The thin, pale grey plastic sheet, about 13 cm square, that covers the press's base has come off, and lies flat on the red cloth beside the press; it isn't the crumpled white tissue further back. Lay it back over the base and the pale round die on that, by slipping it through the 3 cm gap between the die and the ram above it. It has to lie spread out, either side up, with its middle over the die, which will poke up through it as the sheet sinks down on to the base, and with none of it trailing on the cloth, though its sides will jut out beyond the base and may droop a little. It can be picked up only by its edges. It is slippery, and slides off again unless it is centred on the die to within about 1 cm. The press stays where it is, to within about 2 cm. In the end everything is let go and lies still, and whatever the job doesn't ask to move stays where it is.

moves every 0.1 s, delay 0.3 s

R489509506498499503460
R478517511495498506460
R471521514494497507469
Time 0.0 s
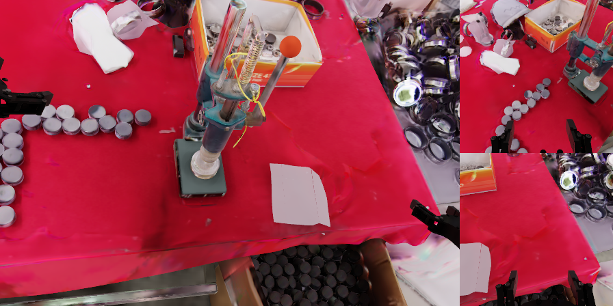C556 R632640321504560580600499495070e622631195 L459606330541559569585501448071e440606213

R481512511497498505487
R481513511496498505500
R477518513495498506500
R471520515494497507500
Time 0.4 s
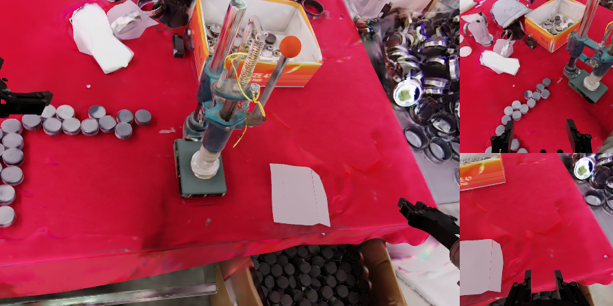C556 R624646324498564576600506498030e620632200 L459606330541559569585501448071e440606213

R480513510496498505500
R481513511497498505500e500499514
R477518513495498506500e500499517
R476521513494497506500
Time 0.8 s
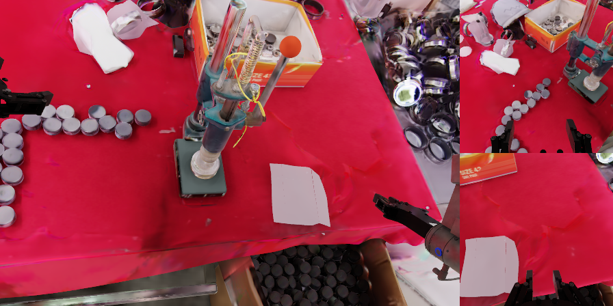C556 R616653329490569571599514500028e617632206 L459606330541559569585501448071e440606213

R482513511496498504500
R486513508498499503500
R488514506
R490515504499499501500e506499503
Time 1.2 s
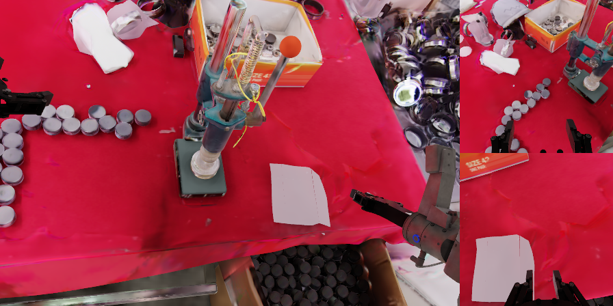C556 R607660333483573566598522502028e616632212 L459606330541559569585501448071e440606213

R492512503498499501500e509499504
R497510503
R497507504
R496507502
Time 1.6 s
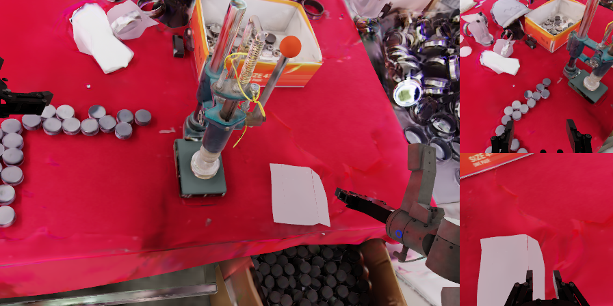C556 R602665335480573565597525503028e615632214 L459606330541559569585501448071e440606213

R496506502500500501500
R496506502e509498503
R496506502e511498504
R500504502
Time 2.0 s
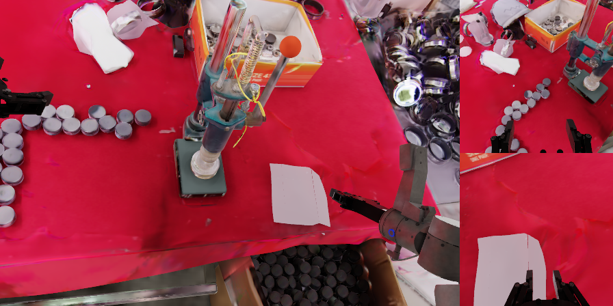C556 R601669336479574564597525503028e617632215 L459606330541559569585501448071e440606213

hold
hold
hold
hold
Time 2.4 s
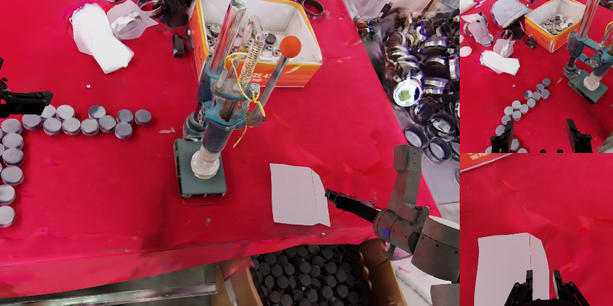C556 R600670337479574564597526503028e619631215 L459606330541559569585501448071e440606213

R499502501499500500500 L500500500500500500460
R499503502 L500500500500500500460
R497503502 L500500500500500500468
R497504502 L500500500500500500488e494491494
R497503502e509498502 Le493489493
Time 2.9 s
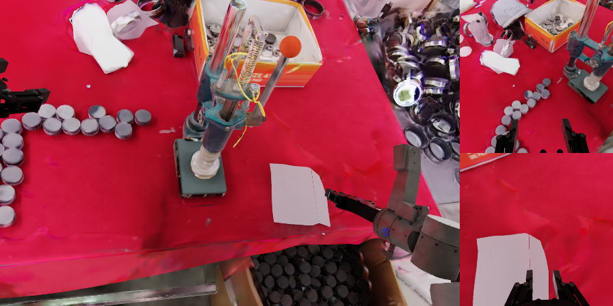C556 R600671337479574564597525502028e619631216 L459606330541559569585501448049e440606213

R498503501e512498502 L498502499
R501504501
R501506500
R500505500
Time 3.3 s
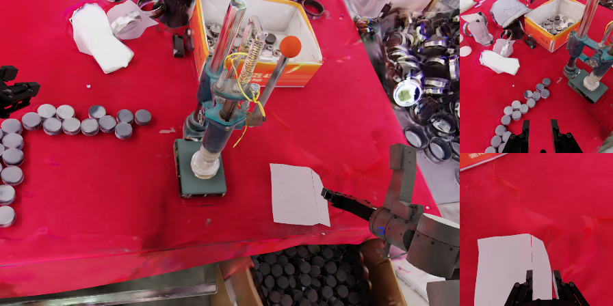C556 R599672338478574564596526502028e620631216 L459606329541559569585501448028e439604212

R500504499 Le495491495
R499504499 Le494490495
R500506500e508498500
R500506499e509498500
